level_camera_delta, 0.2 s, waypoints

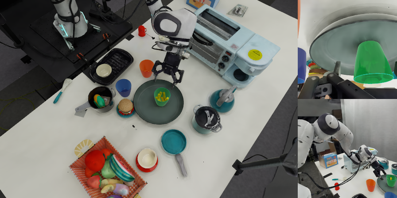R 74 801 483, -29 76 -58, 90 1 -45, 87. Camera 880, 1 89 45, 100 -1 0

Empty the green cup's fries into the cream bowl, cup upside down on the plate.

R512487491490500504501
